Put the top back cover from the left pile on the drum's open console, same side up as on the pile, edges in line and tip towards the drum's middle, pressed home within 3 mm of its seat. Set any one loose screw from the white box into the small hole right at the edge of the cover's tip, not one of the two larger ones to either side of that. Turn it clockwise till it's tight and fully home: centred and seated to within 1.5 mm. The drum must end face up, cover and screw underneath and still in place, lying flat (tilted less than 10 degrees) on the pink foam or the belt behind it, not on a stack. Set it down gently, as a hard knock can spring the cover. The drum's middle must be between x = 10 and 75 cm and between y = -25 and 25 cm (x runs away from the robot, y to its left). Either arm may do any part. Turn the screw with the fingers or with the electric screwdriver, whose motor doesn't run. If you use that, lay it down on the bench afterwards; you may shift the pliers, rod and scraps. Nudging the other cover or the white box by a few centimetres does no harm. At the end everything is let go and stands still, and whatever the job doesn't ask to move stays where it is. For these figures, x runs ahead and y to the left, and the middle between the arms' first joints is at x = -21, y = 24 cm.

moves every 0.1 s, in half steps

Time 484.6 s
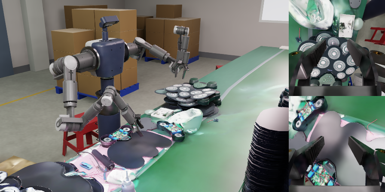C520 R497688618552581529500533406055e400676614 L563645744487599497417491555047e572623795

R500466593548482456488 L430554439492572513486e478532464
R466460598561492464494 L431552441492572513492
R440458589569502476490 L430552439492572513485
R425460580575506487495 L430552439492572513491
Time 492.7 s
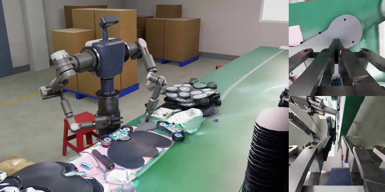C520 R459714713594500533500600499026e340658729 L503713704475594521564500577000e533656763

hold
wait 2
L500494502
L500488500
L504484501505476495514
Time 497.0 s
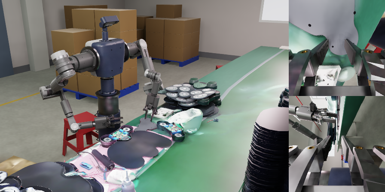C520 R459714713594500533500600499026e340658729 L507713712482598511409479536039e529668773

L516502499e520490503
L514506499
L500500500500500500500
L500500500500500500500
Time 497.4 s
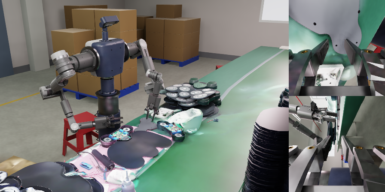C520 R459714713594500533500600499026e340658729 L509713712482598511409479536038e530667772

L499494496
L498492500
L498496500
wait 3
L504498501
L506496501
L513498506
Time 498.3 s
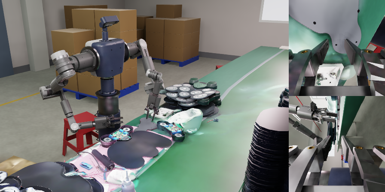C520 R459714713594500533500600499026e340658729 L510712712482598512409479536038e530667773

L521500510498500498500
L519506507
L511510506e518496511
L504508503e515494507
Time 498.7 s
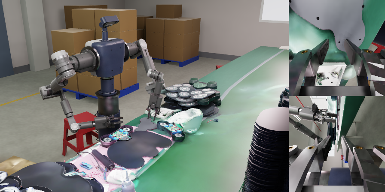C520 R459714713594500533500600499026e340658729 L512713713483598511409480536038e533667775

L506506503
hold
hold
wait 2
L489498504
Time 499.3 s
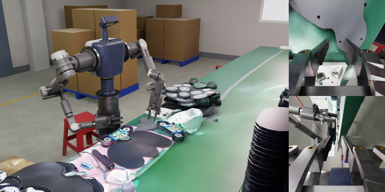C520 R459714713594500533500600499026e340658729 L513713713483598511409480536038e533667775

L477498506
L470498507
L479500506
L481500505
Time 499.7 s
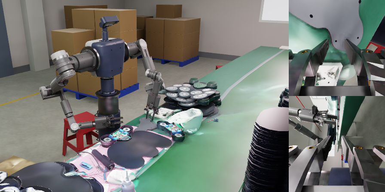C520 R459714713594500533500600499026e340658729 L509713715483598511409481535038e532668776

L477500504
L475500504
L477500502
L479500502
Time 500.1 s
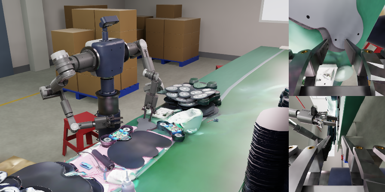C520 R459714713594500533500600499026e340658729 L504713716483598511409481535038e529669775

L479500502
L486500501
L487500502
L486500501
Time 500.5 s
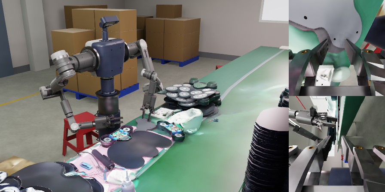C520 R459714713594500533500600499026e340658729 L502713716484598511408481535038e528670775

L486500500
L488500500
L490500500
L490502500
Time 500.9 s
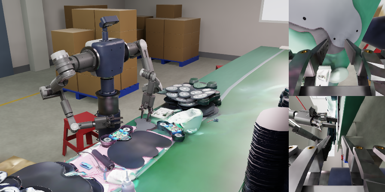C520 R459714713594500533500600499026e340658729 L500713716484598511408481535039e526671774

L490500498
L490500498
L492500501
L494500501
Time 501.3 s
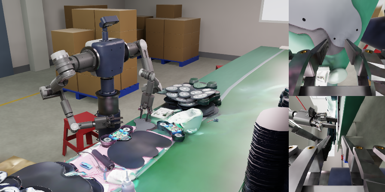C520 R459714713594500533500600499026e340658729 L498713716484598511408481535039e526671774

L494500499
L494500499
L494500501
L494500501
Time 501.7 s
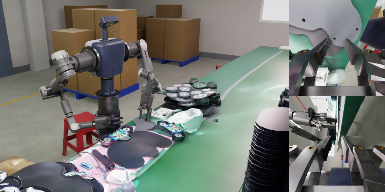C520 R459714713594500533500600499026e340658729 L497713716484598511408481535039e525671774

L494500501
L494500499
L494500499
L494500501e486506498
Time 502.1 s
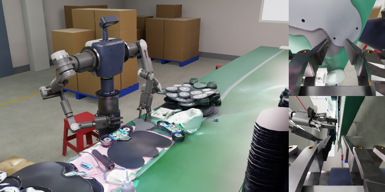C520 R459714713594500533500600499026e340658729 L496713716484598511408481535039e524671774

L494500501e486506498
L492500499
L496500499
hold
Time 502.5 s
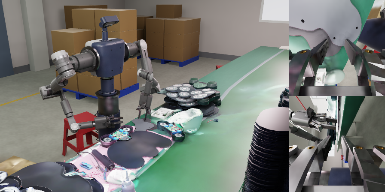C520 R459714713594500533500600499026e340658729 L495713716484598511408481535039e523672773

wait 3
L502494498
L505486497
L512480476500502500500
L518476456498506500500
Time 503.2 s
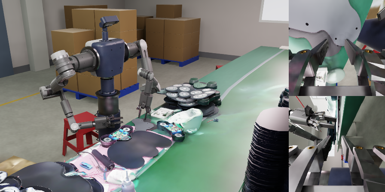C520 R459714713594500533500600499026e340658729 L495712715483598512409480536039e523671772

L524484435496508497500
L526492423495510495500
L528496420497510495500
L528496420496510497500e521438453
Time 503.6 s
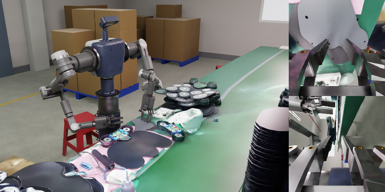C520 R459714713594500533500600499026e340658729 L500710698485598510412483544039e526660761

L528496420496510497500e518436454
L532496420497512495500
L525500427497510495500
L529504438497508493500
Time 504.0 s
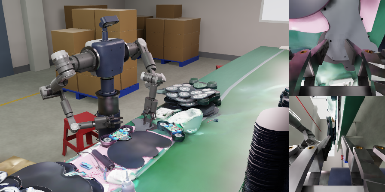C520 R459714713594500533500600499026e340658729 L505711682487599508416485552039e530646753

L522510467499504496500
L516514491
L502514498
L500508502
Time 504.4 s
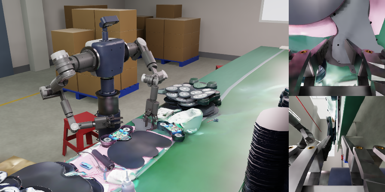C520 R459714713594500533500600499026e340658729 L507713679489599507416486552039e532640751

L502502500
L502502500
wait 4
L497502504
L493504507
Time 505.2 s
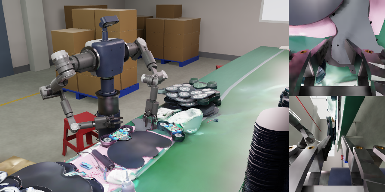C520 R459714713594500533500600499026e340658729 L506713679489599507416486553039e532641751

L487502516502500502500e486530510
L484502524e481540513
L473502526501500506500
L471502527
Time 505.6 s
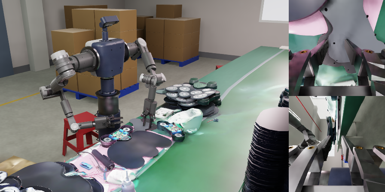C520 R459714713594500533500600499026e340658729 L503713683488599508417485553039e530646753

L475502528
L476502530502500502500e483536515
L479502527e478536512
L476502520501500504500
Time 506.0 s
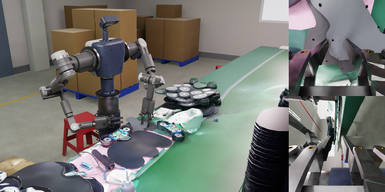C520 R459714713594500533500600499026e340658729 L499713689486599509416484552040e528653757

L485502514
L492502509
L495500505
Le492508501
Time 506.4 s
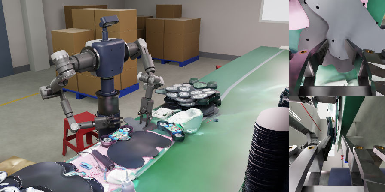C520 R459714713594500533500600499026e340658729 L497713691485599509417483552040e527654757

Le492506501
hold
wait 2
R501498496
R503498492500496502500
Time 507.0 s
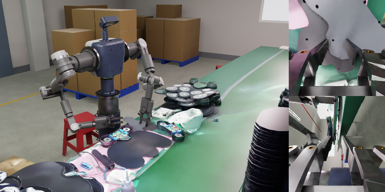C520 R458714713594501533499600500026e339659728 L497713691485598509417483553040e527655758

R505496485501492504500e458520452
R506492477501488506500e445528433
R503490480501484504500
R508490475503486505500
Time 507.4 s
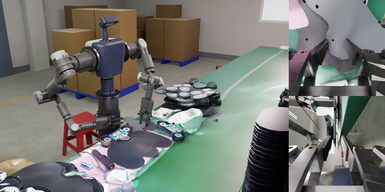C520 R460713709591504541495600503026e332664718 L497713691485598509417483553040e527655758

R515496484502486502500
R521498496498486500500e495536446
R522500502500490500500e497528457
R517500507498492500500
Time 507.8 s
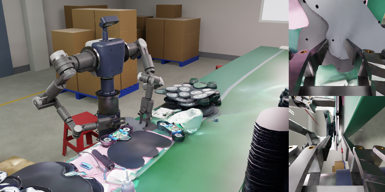C520 R463712707588504548494600502026e332670710 L497713691485598509417483553040e527655758

R513500504498494502500
R509498504
R506500503500498500484
R506500503500500500484
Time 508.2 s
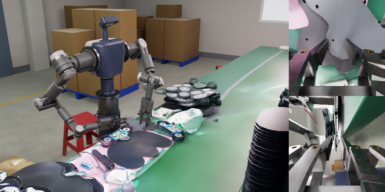C520 R465713708586505550493600502012e333672708 L497713691485598509417483553040e527655758

R504500501500500500482
hold
hold
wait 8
L502490498
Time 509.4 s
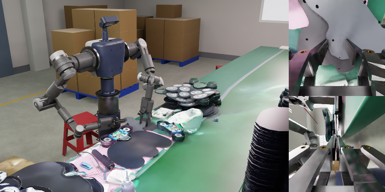C520 R465712708586505550493600502002e333672708 L498713691485598509417483553040e527655757

L504480499
L508452487491506503500
L510428477483510505500
R501498506 L513410460464522510500
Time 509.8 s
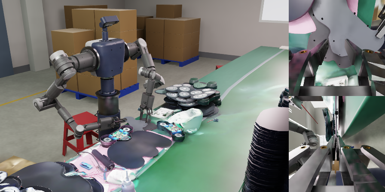C520 R465712709586505550493600502002e333672708 L498702688482598501421485560040e529653757

R502498513 L514404446449532513500
R503496527 L506414432450532518509
R503494539 L494426420456532521509
R504472533504500491499e494490509 L477448411470528523521e526462492
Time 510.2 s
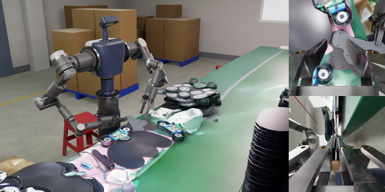C520 R466711714586504550494600502002e333670711 L496686672464590475441499581048e536651761

R504452521505500485499e494494501 L466466407479526525516e515446472
R504452513503500484499 L474478420486522520520
R503456505503502484499 L472480430489518518512
R502468502502500488499 L476484451492512513512e505454474
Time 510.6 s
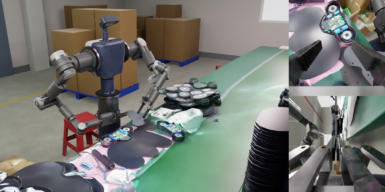C520 R467702716586494550505600504002e333670711 L489682656447581473455500589069e536642755

R502480500501500494499e494502489 L485490471497506508506e517456487
R502492500e492502488 L502498488
L505498497
L500500500
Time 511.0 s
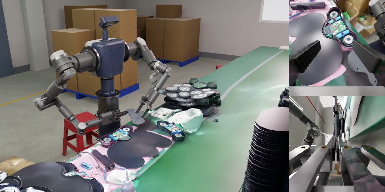C520 R467700717586492550507600505002e332669711 L489681654445579473456500590073e538638753

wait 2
R497492493503504496499
R496484487503508492499
R492478462503520492499
R488476439505532493499
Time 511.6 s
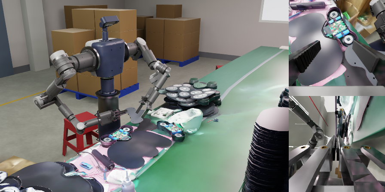C520 R466696711590486541513599505002e332667714 L489681654445579473456500590073e538638753

R485484422505538495499
R485490414502542498499e491458541
R485494414502544500499e493458539
R484494420502542500499
